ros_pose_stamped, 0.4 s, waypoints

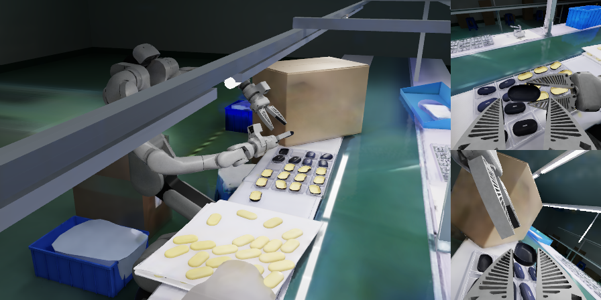R 528 307 146, 37 93 1, 81 -32 50, 45. L 487 343 182, 73 -29 -62, -39 -92 -3, 89. Camera 971 -1660 803, -33 88 -34, 94 35 0
right_pose: {position: {x: 0.5281, y: 0.3074, z: 0.1463}, orientation: {x: -0.461, y: -0.533, z: -0.669, w: 0.234}}
right_gripper: {position: 0.0450}
left_pose: {position: {x: 0.4875, y: 0.3435, z: 0.1823}, orientation: {x: 0.882, y: -0.185, z: 0.427, w: 0.076}}
left_gripper: {position: 0.0886}

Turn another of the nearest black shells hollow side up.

right_pose: {position: {x: 0.5253, y: 0.3093, z: 0.1428}, orientation: {x: -0.510, y: -0.488, z: -0.643, w: 0.297}}
right_gripper: {position: 0.0348}
left_pose: {position: {x: 0.4877, y: 0.3435, z: 0.1826}, orientation: {x: 0.882, y: -0.185, z: 0.428, w: 0.076}}
left_gripper: {position: 0.0897}
